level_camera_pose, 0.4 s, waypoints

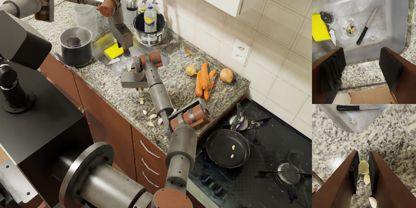R -67 1101 914, -1 93 38, 100 0 2, 13. L -150 1049 1112, 5 100 3, 54 0 -84, 46. Camera 1285, 0 80 60, 100 0 0
R483775479499593538600500502013 L463762528505600503554500416046

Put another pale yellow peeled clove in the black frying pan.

R518771477511587547599495486008 L463762528505600503553500415046
